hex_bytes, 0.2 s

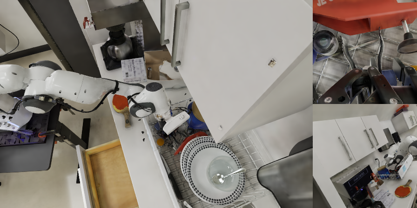R 74 1025 327, 27 90 -35, -77 -2 -64, 34. Camera 1071, -1 89 45, 100 1 0

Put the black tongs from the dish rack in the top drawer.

7FE7FB7FA80B7F98039DB
